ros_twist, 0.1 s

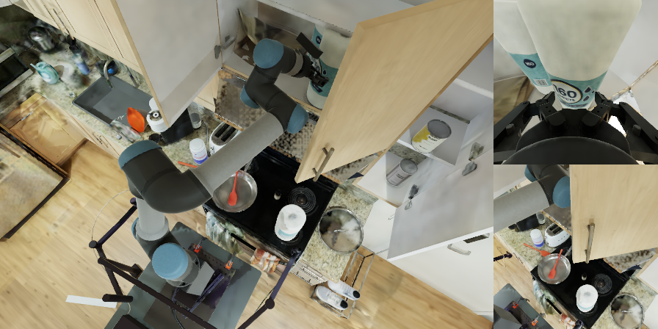R 762 -168 1131, 68 -40 -62, -51 -86 -1, 85. Camera 11 -308 1825, 40 23 -89, 49 -87 0

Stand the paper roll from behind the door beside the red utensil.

twist: {linear: {x: 0.011, y: -0.007, z: 0.005}, angular: {x: 0.00, y: 0.00, z: 0.00}}
gripper: {position: 0.085}
